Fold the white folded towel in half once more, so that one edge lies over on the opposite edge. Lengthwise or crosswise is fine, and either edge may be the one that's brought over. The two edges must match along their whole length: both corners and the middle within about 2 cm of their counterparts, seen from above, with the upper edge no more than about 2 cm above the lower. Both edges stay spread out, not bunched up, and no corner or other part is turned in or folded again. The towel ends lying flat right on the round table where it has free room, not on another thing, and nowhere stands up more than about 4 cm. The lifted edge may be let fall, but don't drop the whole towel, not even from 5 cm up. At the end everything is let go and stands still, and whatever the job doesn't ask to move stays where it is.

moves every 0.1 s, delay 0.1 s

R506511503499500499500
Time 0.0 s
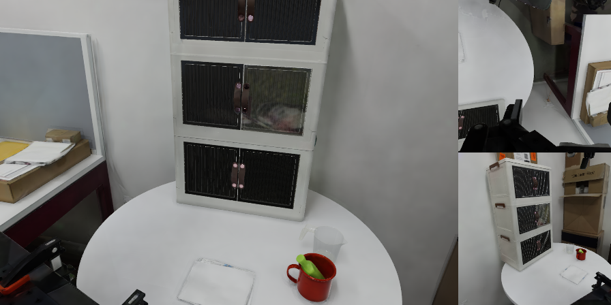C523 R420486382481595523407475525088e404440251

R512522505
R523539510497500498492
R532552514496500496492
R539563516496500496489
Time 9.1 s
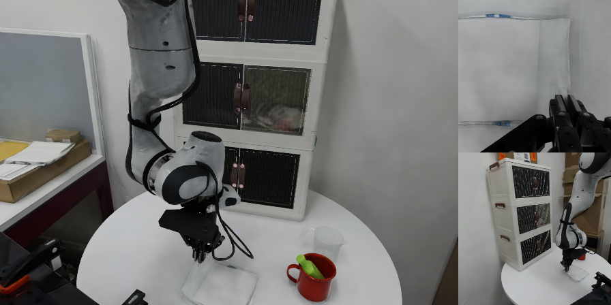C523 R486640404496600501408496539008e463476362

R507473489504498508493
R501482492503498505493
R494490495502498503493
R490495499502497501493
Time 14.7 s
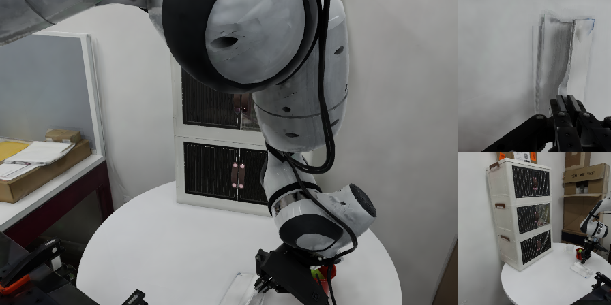C523 R523643383458588521421452538007e496492324

R499498499
R500498499
R500498499
R501498499500500500520
R501498498500500500520
R502498498500500500519
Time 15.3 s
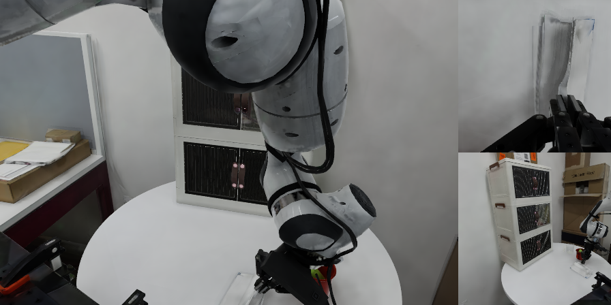C523 R523643383458588521421453539013e496492324

R503497498500500500509
R502488498499500497500
R502480499497500495500
R499466500495500491505
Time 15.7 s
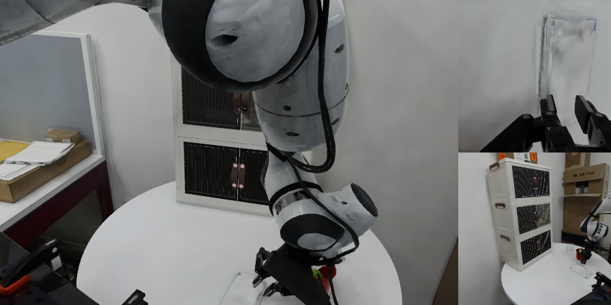C523 R524643383458588521420453538027e495491325

R496454500493500487505
R490441502490501483508
R484433503488502480500
R479431504488502480506
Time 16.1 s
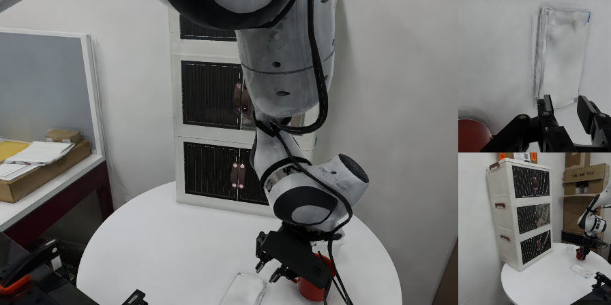C523 R526632386469594517415465539034e490480329

R476433504488502480500
R477444500490501483500
R480455497491502485500
R486473493494502490500
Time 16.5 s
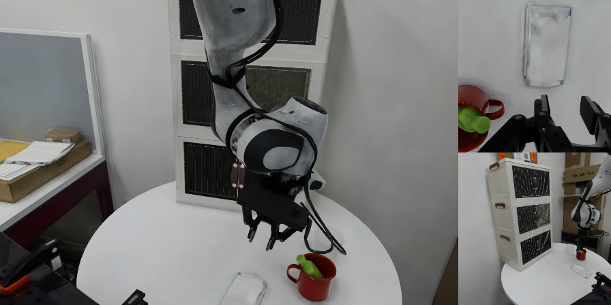C523 R521614391486599507410484541038e477462337

R491486490496502494500
R495496489498502496500
R498501490499502497500
R499502492499501497500
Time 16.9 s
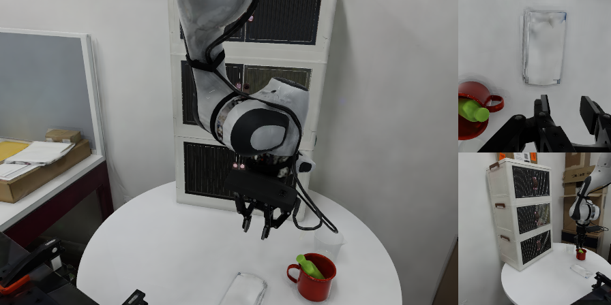C523 R519609390491600504410490542038e470455339

R498501495
R497500498
R497499499
R498498500
